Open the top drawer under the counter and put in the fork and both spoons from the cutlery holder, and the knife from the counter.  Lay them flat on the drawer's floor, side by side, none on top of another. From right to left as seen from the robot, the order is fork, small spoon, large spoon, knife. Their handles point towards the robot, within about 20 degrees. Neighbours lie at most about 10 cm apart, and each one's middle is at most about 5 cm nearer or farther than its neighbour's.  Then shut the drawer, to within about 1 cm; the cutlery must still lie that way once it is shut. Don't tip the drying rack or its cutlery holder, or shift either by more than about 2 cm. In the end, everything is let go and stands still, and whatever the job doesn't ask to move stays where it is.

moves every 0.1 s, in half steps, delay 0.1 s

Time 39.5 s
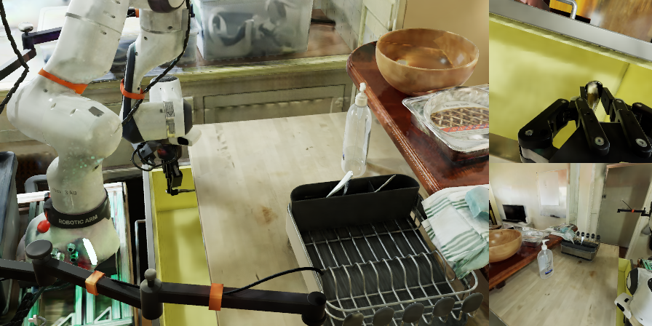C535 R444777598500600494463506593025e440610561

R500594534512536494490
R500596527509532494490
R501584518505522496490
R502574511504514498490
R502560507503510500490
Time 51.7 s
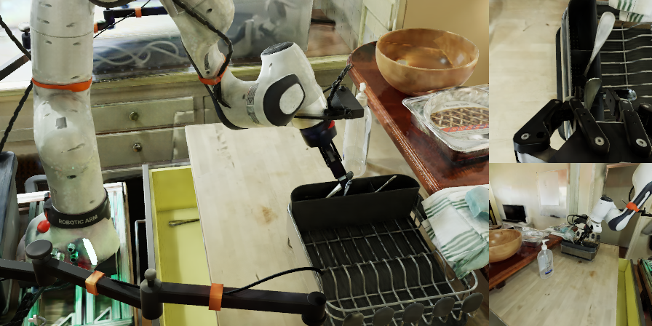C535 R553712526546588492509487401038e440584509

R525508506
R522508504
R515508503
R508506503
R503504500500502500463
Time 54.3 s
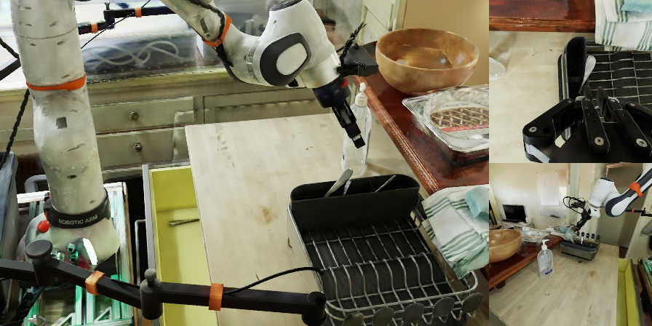C535 R560686529549587493507488401009e428580507

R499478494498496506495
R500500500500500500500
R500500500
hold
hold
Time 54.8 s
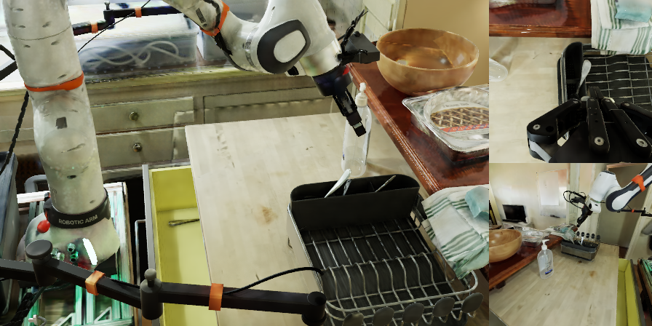C535 R560681529550586493507488401000e425579506

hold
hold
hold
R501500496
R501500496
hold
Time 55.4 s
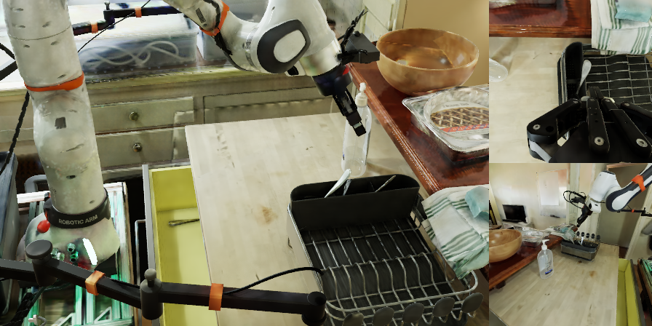C535 R560681529550586493507488401000e425579506

hold
hold
hold
R489522502499498502536
R476544502499498502536
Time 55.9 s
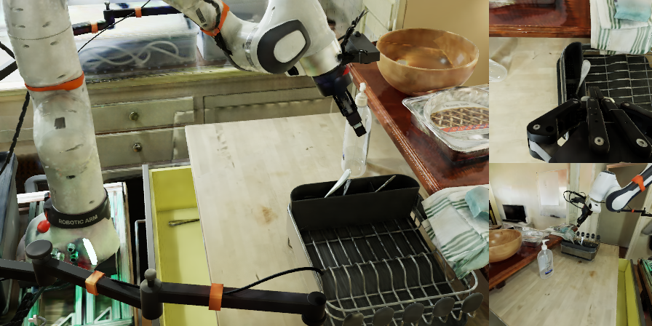C535 R560681528550586492507487401002e425579506

R459578502498498503534
R445602504500498503525
R445604504500498503516
R450596504502498504507
R469562502
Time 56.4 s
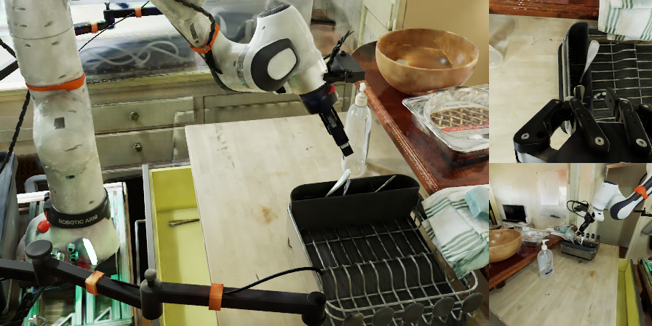C535 R552694529548587492509486401037e426579507

R486534502
R497514500
R503506500
R503506500
R503506500
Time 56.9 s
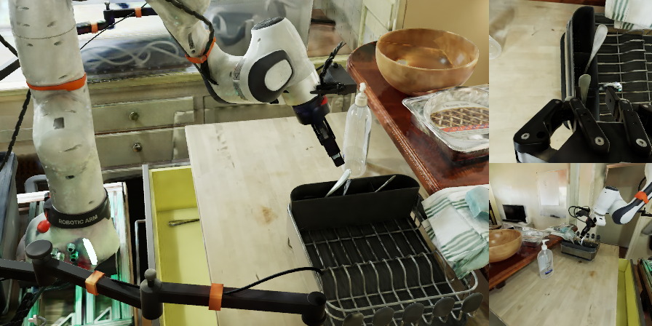C535 R549699529547588492510486401037e428579507

R501506498
R501506498
R501504498
hold
hold
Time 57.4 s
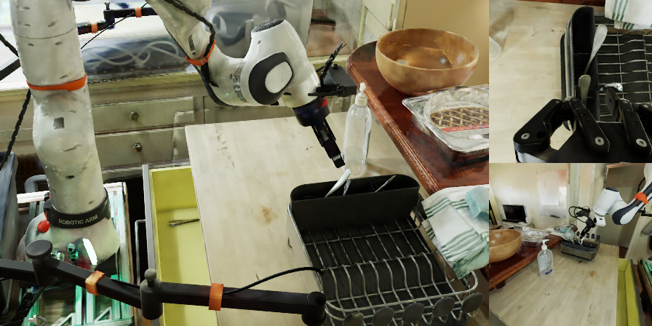C535 R549700528547588493509487401037e429580507

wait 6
R510522507503494500500
R521544508506490502500
R530564507506488502500
R535576503505490504500
R540568499500494503500
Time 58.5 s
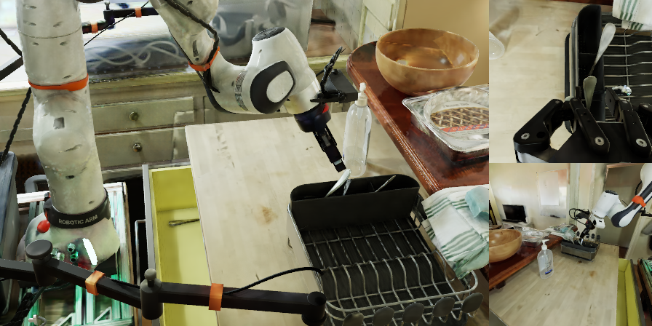C535 R550706530547588497513490401037e434581508

R541556498
R536534499
R529516501
R520506503
R516500502
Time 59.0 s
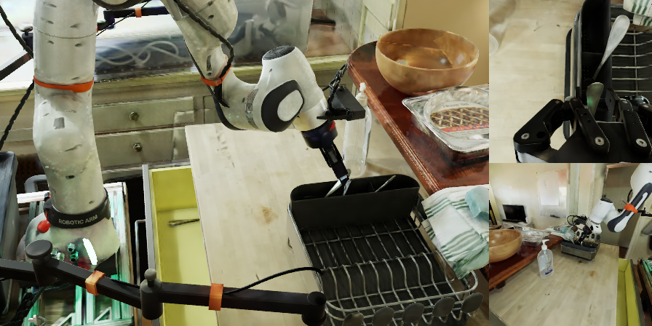C535 R554713529546589498515490402037e442585509

R513498502
R512498501
R509500501
R507502500
R503504500500500500464
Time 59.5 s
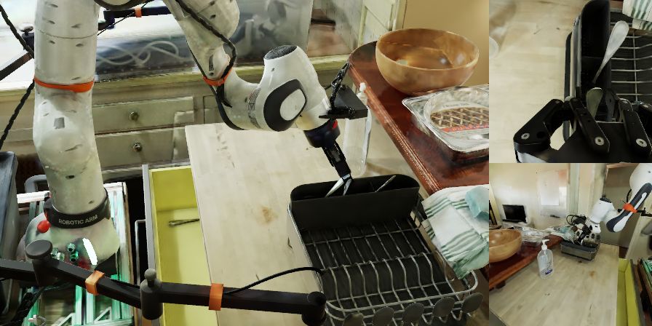C535 R556713530547588498515490402037e443585510

R500502500500500500464
R500500500500500500466
R500498500500500500476
R500498500500500500477
R500498500500500500477
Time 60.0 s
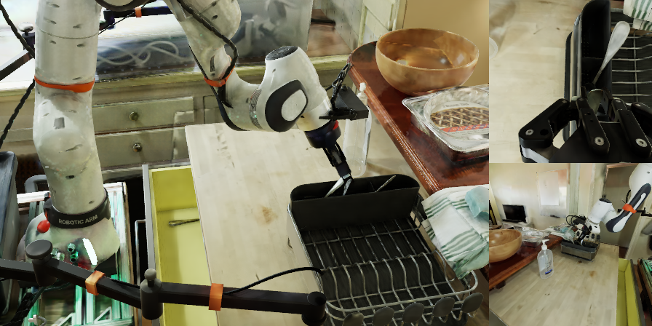C535 R556713530547588498515490402023e443585510

R498498499500500500477
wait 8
R502482501
R504464501
R507444500
R506432499
R504412498
R502400497
R501388496
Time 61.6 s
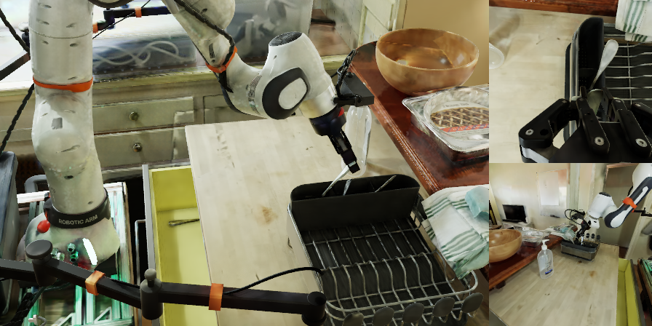C535 R559702531548588498514491401023e437583509

R501382496
R498396496
R495412496
R492446497
R491474499
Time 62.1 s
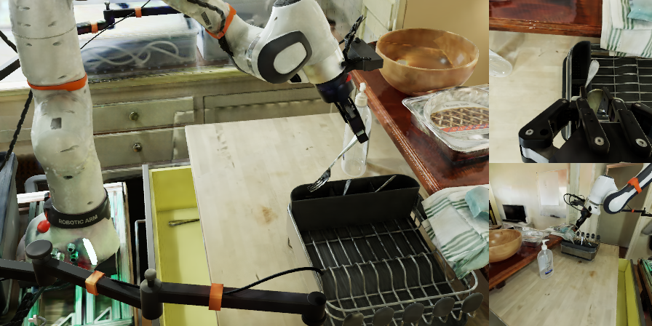C535 R561684530549587498514490402023e428579507

R490494503501498506490
R490504503501498506490
R492504501501498506490
R492504501498498506490
R494502501
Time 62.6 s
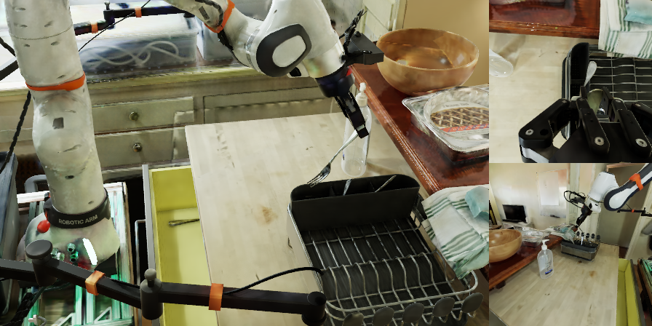C535 R560682530548588498514490402023e426579507

hold
hold
hold
hold
hold
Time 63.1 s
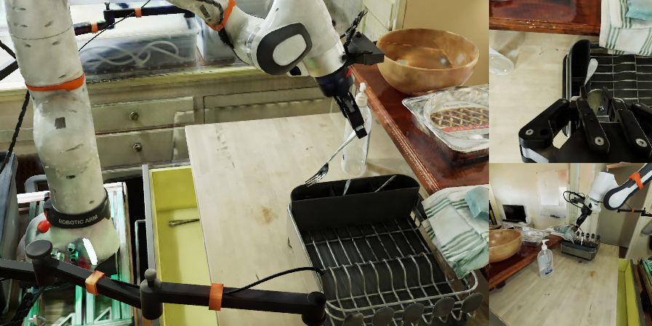C535 R560682530547588497514490401023e426579507

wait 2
R480504507502506504490
R461506513506514509490
R425516525511530515490
R394522534516548519490
R357538544519566521490
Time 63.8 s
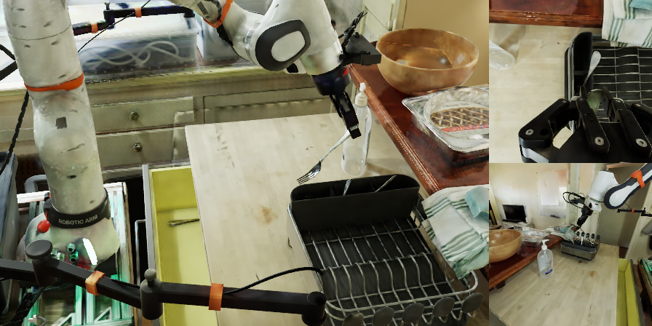C535 R555683532541591496510491401023e424579507

R332550551519578521490
R319560549517582517490
R317566545514586515490
R317572537512584511490
R319574534509584509490
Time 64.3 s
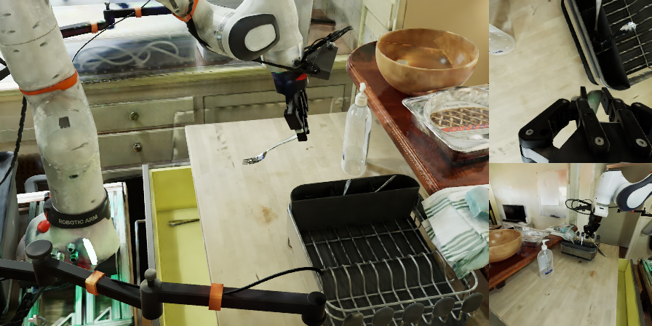C535 R527693542524596490470497404023e414577507

R322576531506582505490
R323576529503582502490
R327578527500580500490
R329578524498578499490
R334582520496576495490
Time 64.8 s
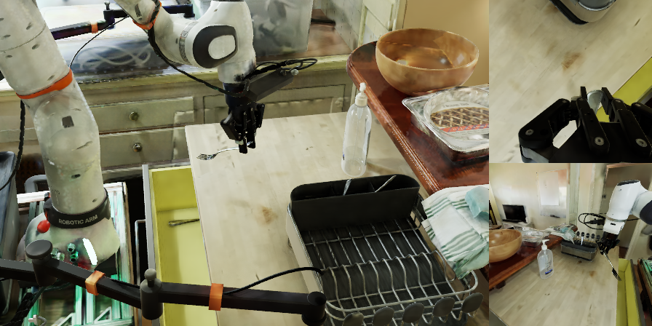C535 R495708550511598483433495426023e406577507

R340584520493576492490
R355584516490572490490
R369584516491568489490
R387590519491566489490
R398596522492566487490
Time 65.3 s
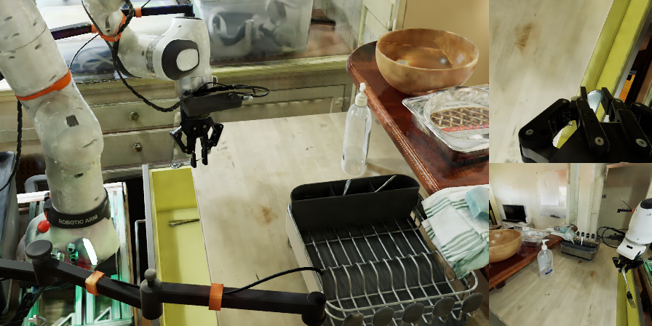C535 R466722554504596473411492456023e405577510

R408604525493570485490
R414612526495574484490
R428614527500578483490
R437616529504580481490
R450610531511582481490
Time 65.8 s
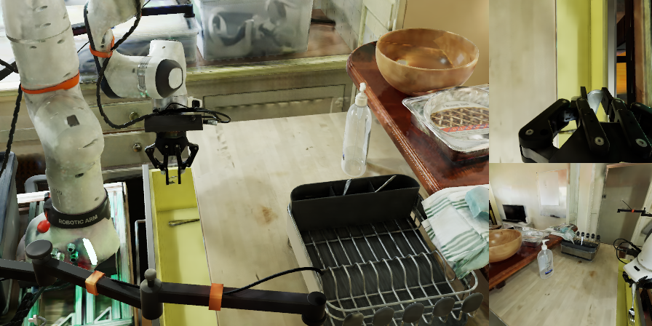C535 R450739557502594467400499493023e418579520

R462604532517582480490
R472598529521584481490e624558558
R477590528523584482490e606560558
R481582526525586486490
R483576527527586487490
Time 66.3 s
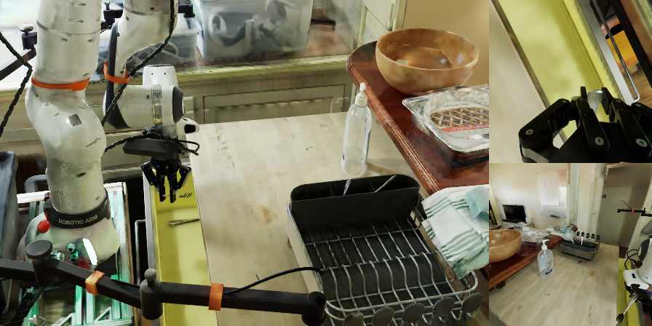C535 R446755559501597475408511537023e437587530

R487568525527588493490
R488562523528592496490
R490556520526594502490
R490548517522586506490
R488540513519574509490
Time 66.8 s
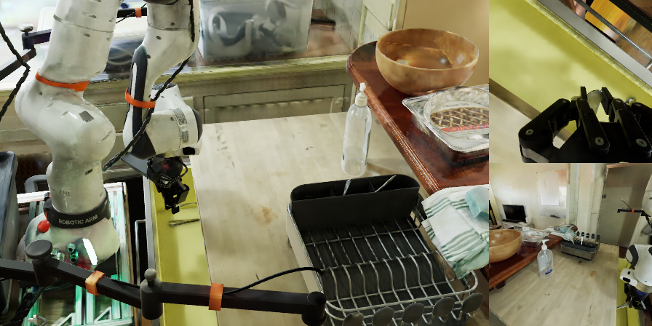C535 R448764562501600490436508576023e446596539

R489552509516574512490e597570492
R494562505515578513490
R498582503513570512490
R499596502510560510490
R492602504508544506490
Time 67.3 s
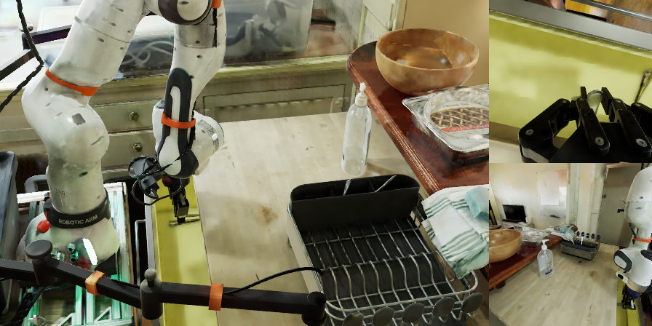C535 R453773562501600497467503595023e459606539

R485600511506532502490
R477598515507522500490
R473594517510516500490e581608460
R465584517509514504490e573602454
R467576515509516509490
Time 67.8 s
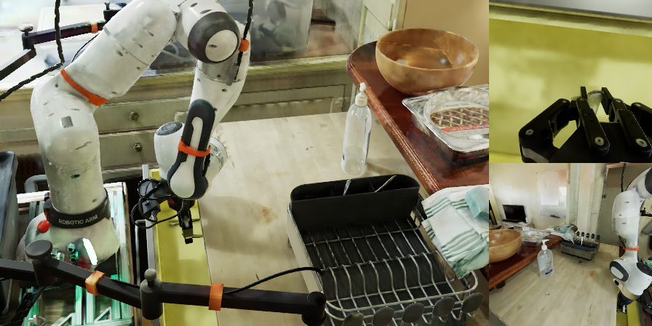C535 R457791561510599497477505597023e474622535

R465564514511516513490
R464552516509512514490
R461532519511512513490
R461516519511510513490e524534468
R460504518509510511490e518522469
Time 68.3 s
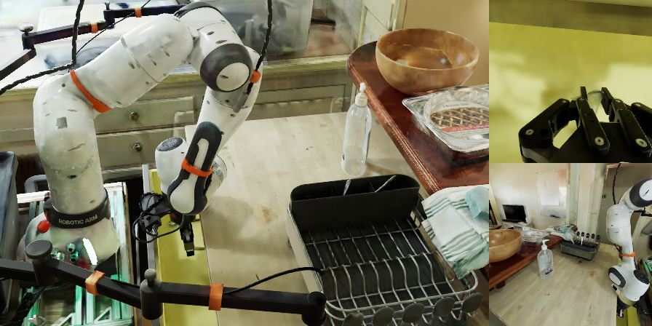C535 R458800560509600497479505598023e480632532

R461498516509510511490
R461496513509510511490
R462496512509510511490
R464496509507510510490
R470496503506508509490
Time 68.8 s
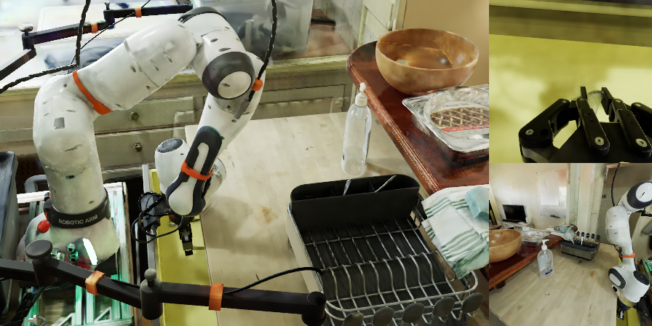C535 R456801562507600499481503598023e481634529

R480496500502506507490
R490494500
R499496502
R502496501
R504496501
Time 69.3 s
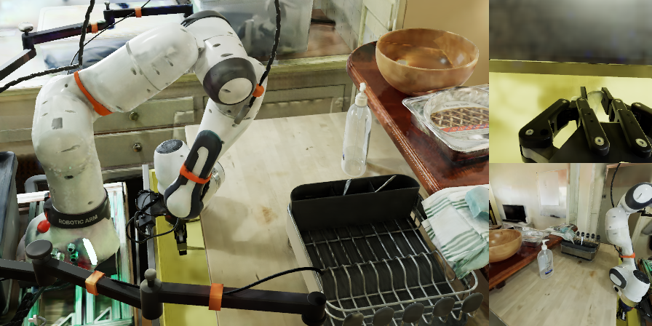C535 R452800562503600501484500599023e482635527

R504496501
R504496501
R504496501
R504496501
R504496501
R503498500
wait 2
R499500494
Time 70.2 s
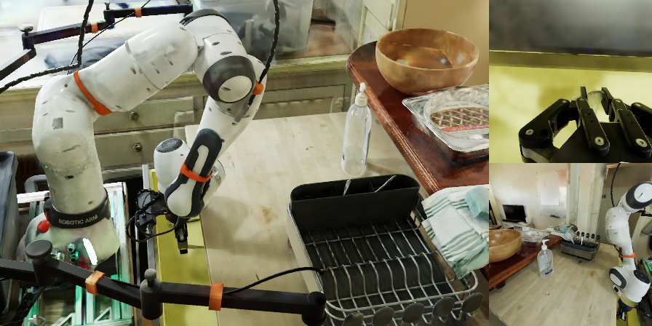C535 R453800563504600501483500599023e482635528

R500500493
R500500493
R499500494
hold
hold
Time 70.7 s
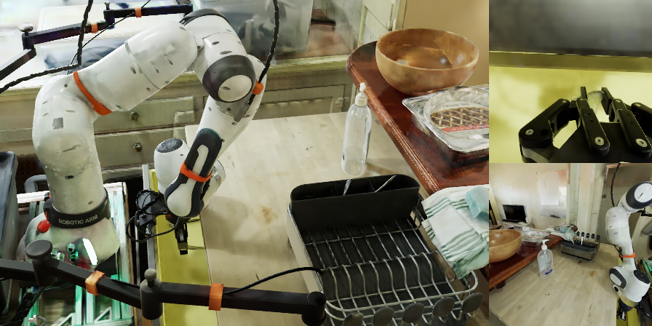C535 R453800562504600500484500599023e482635528

hold
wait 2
R502500501500500500514
R502500501500500500513
R502500501500500500513
R500502500500500500507
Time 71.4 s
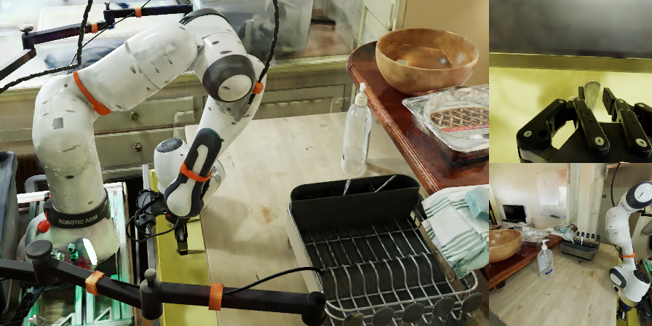C535 R453800562503600500484501599033e482634528

hold
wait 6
R499480502
R499456502
R497432500
R498410499499498502500e466410485
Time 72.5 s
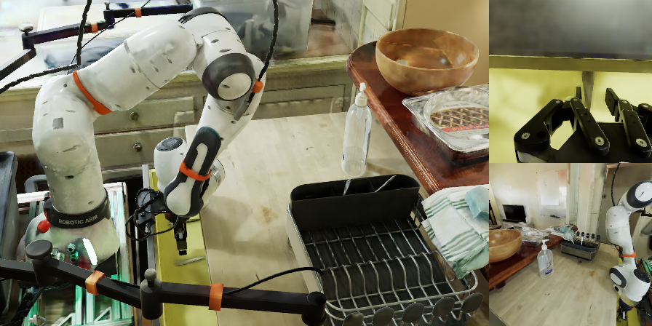C535 R452798562502600500485500599036e481632528

R496398495498496503500e455396487
R491394491495494506500
R489390485495490506500
R487388481494488505500
R494380474491480499500
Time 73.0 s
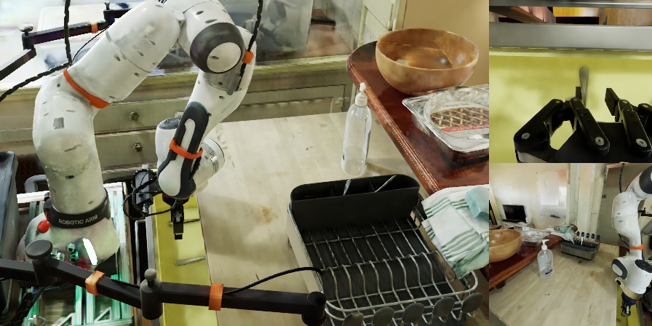C535 R450783562497600498484501599036e474617527

R502374470489472495500
R518374466487464491500
R529376464487458488500
R542386459485452487500
R552394456482448487500
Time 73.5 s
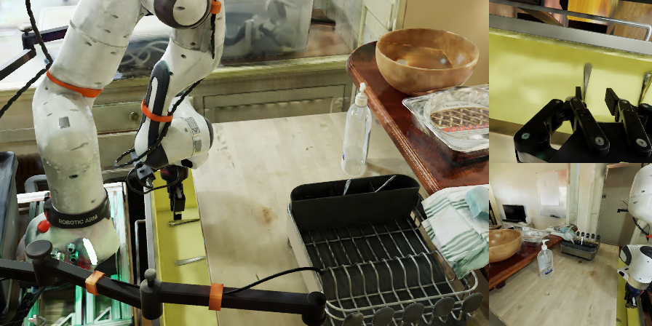C535 R451764560498600492469507595036e456598527

R564406453478444489500
R576414449476442492500
R589422446474440498500
R598426447473438503500
R606428449474434508500
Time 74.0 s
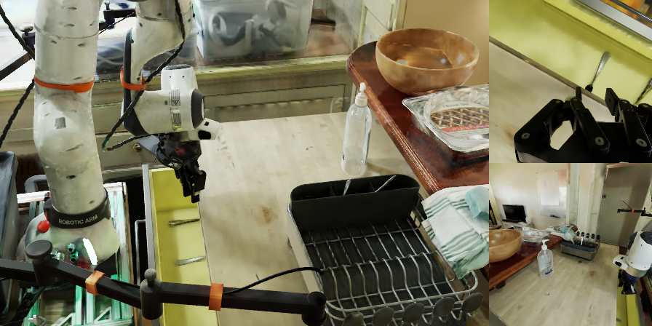C535 R463749557506598483441517579036e438584520

R613430454473432513500
R627428459474428518500
R636426463474426523500
R647422464473420527500
R657420464472416532500
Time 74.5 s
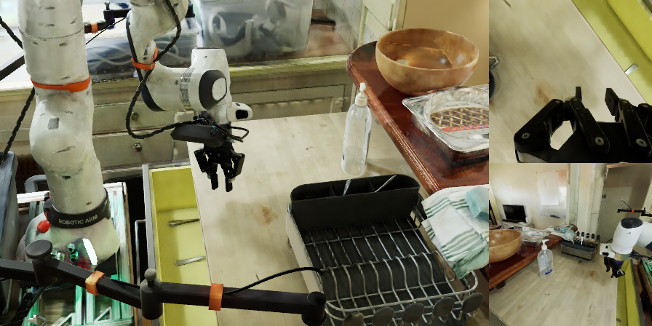C535 R485736550508596473413520545036e430581517

R665422464471412533500
R672426464470412535500
R674434465469412536500
R682442464467412535500
R680454463465416531500
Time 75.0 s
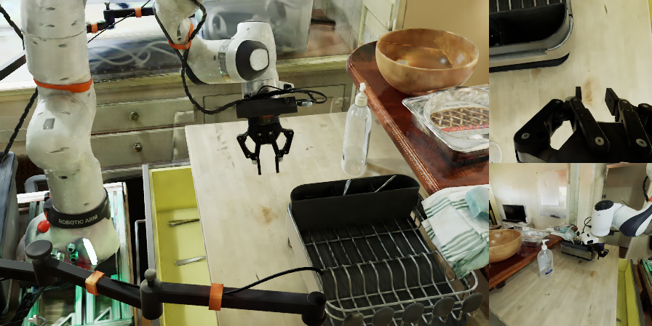C535 R514719545511592462401508490036e434582515

R679460462463420530500
R676466462462422529500
R676466462460424528500
R673470460461428526500
R667472458461434523500
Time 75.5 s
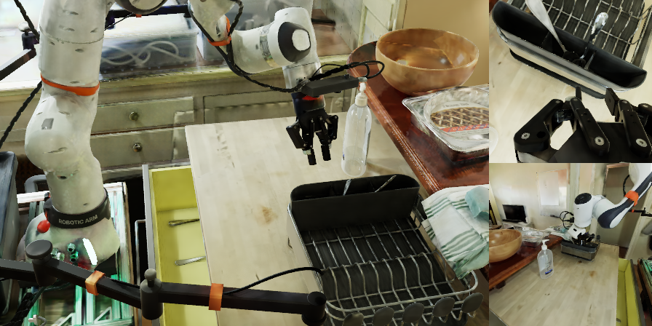C535 R543708540522584451419488443036e446587514

R657478454462438522500
R649482452462442522500
R623488456467454521500
R602494458473464517500
R570502469481478513500
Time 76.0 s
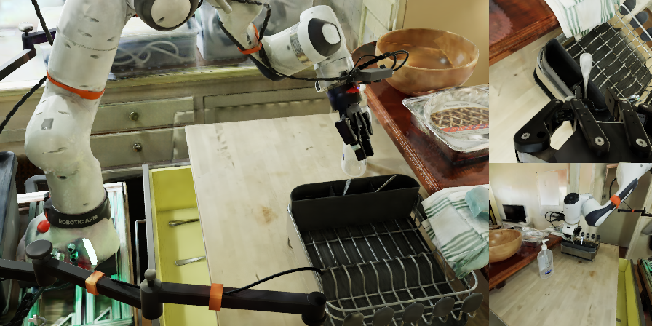C535 R567702534534576445447468422036e456593514

R546508474487488508500e530526502
R528510478491496506500
R521510481494498505500
R518510486494498505500
R517510487495500504500
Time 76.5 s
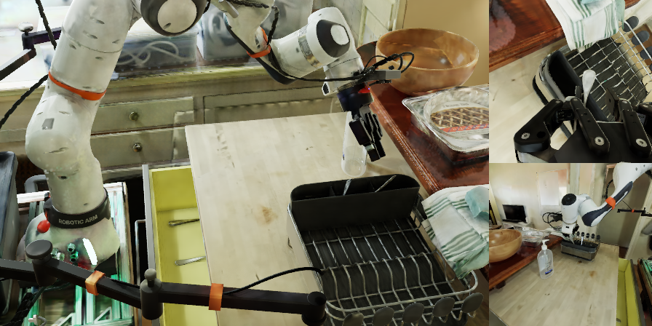C535 R572701533536574444453462420036e459596514

R515510486495500504500
R511508491
R506504495
hold
hold
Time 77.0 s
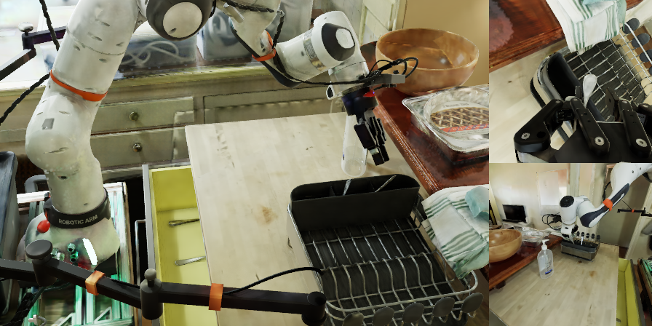C535 R575703531535574442454460421036e461597514

R497496500
R496496502
R497498500
R496498499
R496498499
R497498498
R497498498
R497498498
R497498498
R497498498
R497498498
R496498499
R496498499
R496498499
R496500499
R496500499
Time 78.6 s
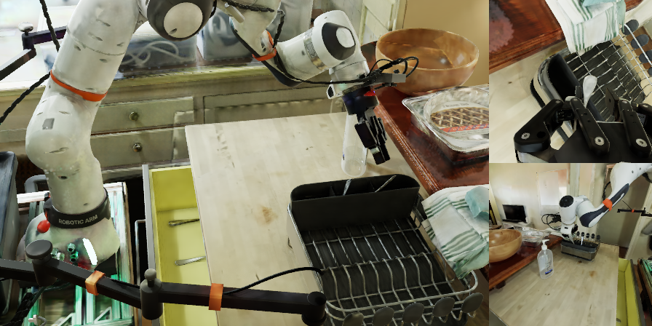C535 R575702531535573442454459421036e461598514

hold
hold
hold
hold
hold
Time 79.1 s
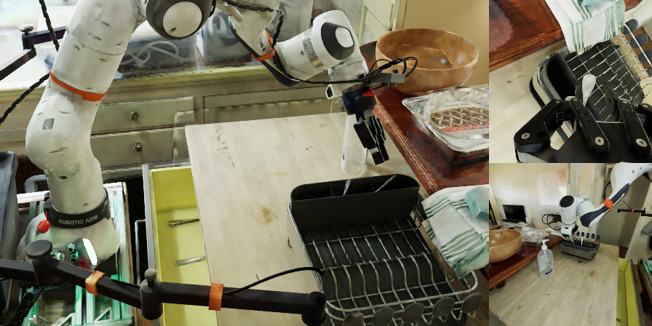C535 R574702531535573442454459421036e461597514

hold
R509520484500504500500
R516540467497508500500
R525556456497508500500
R531568454
R535564461
R537556473
R537538490
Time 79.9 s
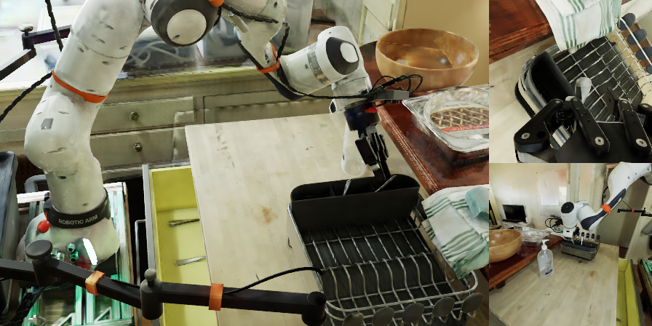C535 R575710522532572439451457424036e464600513

R533526499
R530518502
R529516504
R528516506
R526516504
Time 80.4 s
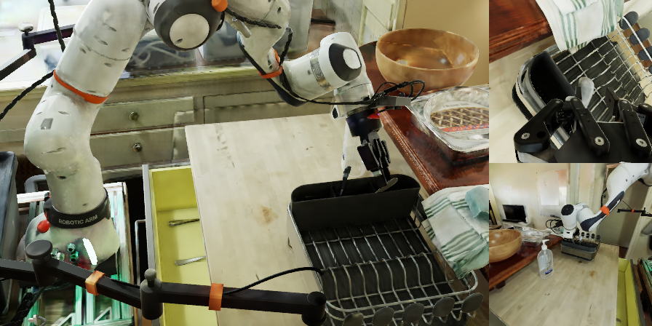C535 R576711521532572439451457424036e465601512

R525514503
R518512503
R509506504500500500464
R502500507500498500464
R498496506500498500466
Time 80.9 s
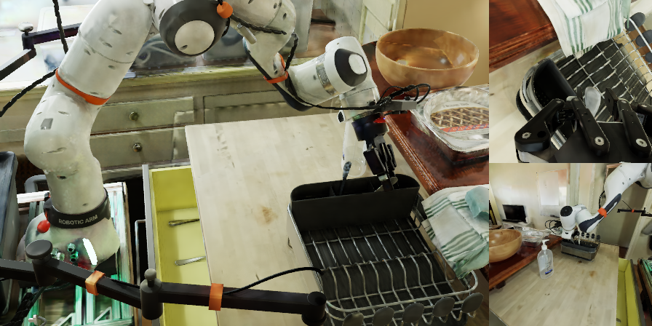C535 R580714521532573440451459423029e468604512

R496494505500498500476
R496494499500500500482
R496494499500500500482
R496494499500500500482
R496494499
R496494499
R496494499
R494494498
R494496498
R494498498
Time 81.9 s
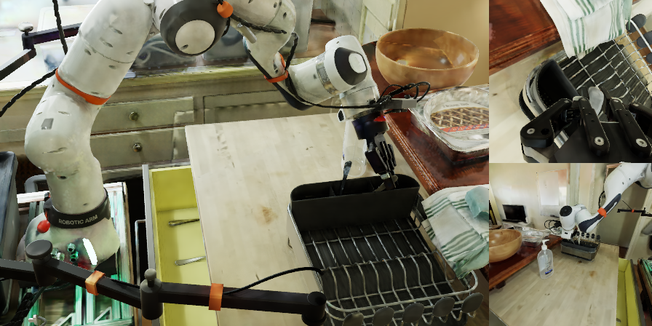C535 R580713522533573440451459423019e468604513

R492502497
R492502497
R494502498
R494502498
R497502498
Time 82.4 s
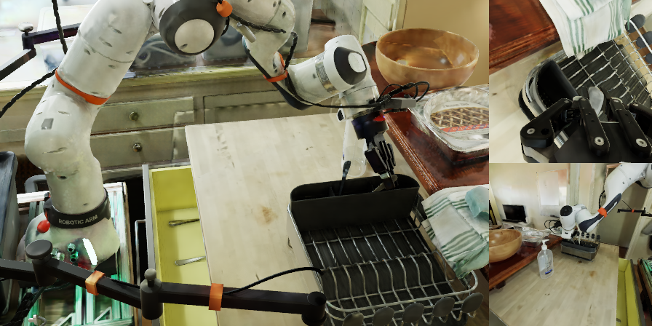C535 R580713522533573440451459423019e467603513

hold
hold
hold
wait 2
R500500503500500500514
R500500503500500500506
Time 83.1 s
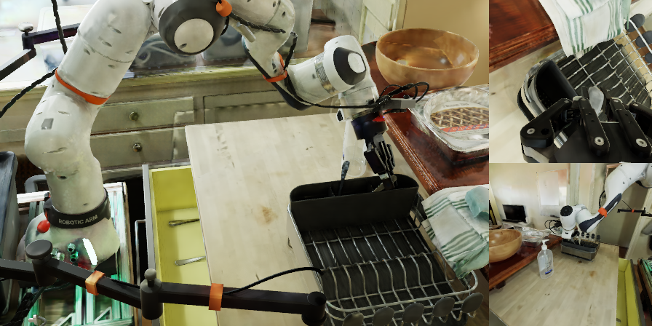C535 R579713522533573440451459423019e467603513

R501500506500500500511
R502502507
R502502507500500500509
R502502507
R502502504
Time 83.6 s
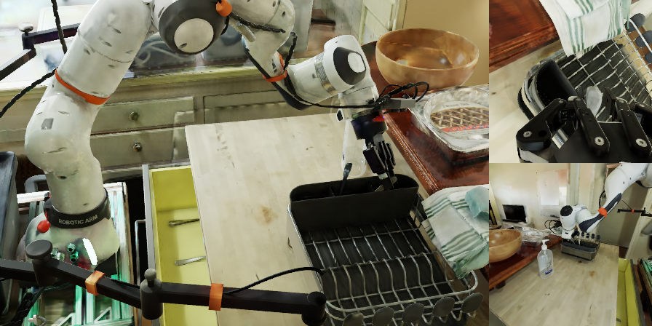C535 R579713522533573440451459423032e467603513

R502502504
R502502504
R503502502
hold
hold
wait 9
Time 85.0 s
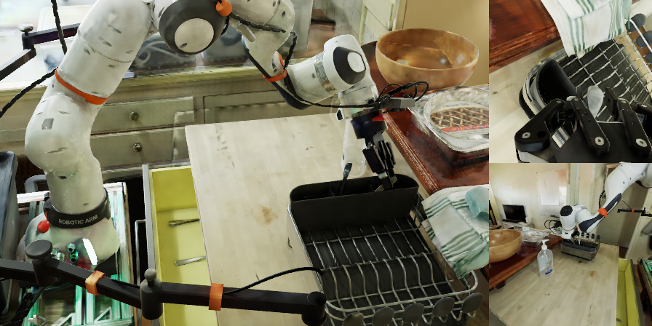C535 R579713522533573440452459423034e467603513

hold
hold
hold
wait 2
R498496499490510503500
R497496498482518504500
